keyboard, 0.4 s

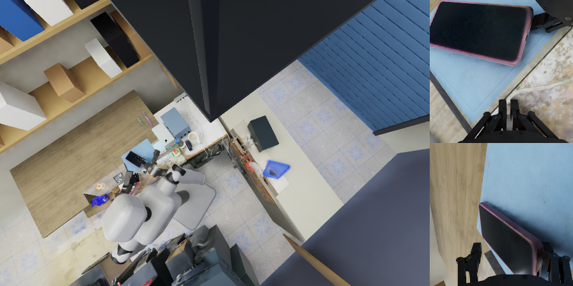R -605 1306 168, -68 62 40, 53 79 -32, 72. L -639 1323 52, -2 74 67, 96 20 -20, 5. Camera 1353, -1 97 23, 100 1 0

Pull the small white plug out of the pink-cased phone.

R> d19 s11 L> x5
